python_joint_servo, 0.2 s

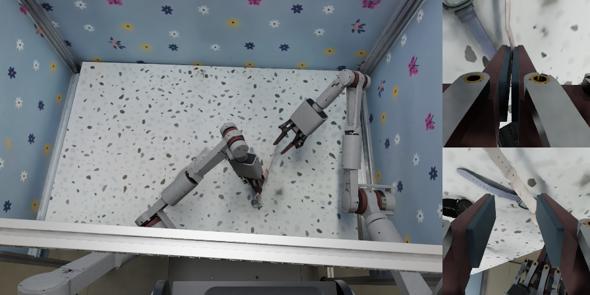R joints 147 -93 -83 -52 26 127 67, 507 -149 112, -33 47 -82, -81 -58 0, 32. L joints -115 -110 139 -88 -34 110 -44, 369 -69 70, -28 -32 -90, -31 -86 40, 2. Camera 77 55 1212, 36 0 -93, -1 -100 0
right.servo_j([2.567, -1.621, -1.454, -0.909, 0.458, 2.217, 1.171])
right.gripper.move(0.032)
left.servo_j([-2.007, -1.918, 2.422, -1.529, -0.587, 1.913, -0.777])
left.gripper.move(0.002)

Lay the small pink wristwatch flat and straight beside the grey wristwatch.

right.servo_j([2.561, -1.623, -1.457, -0.910, 0.457, 2.215, 1.169])
right.gripper.move(0.034)
left.servo_j([-1.912, -1.855, 2.430, -1.616, -0.615, 1.720, -0.922])
left.gripper.move(0.000)
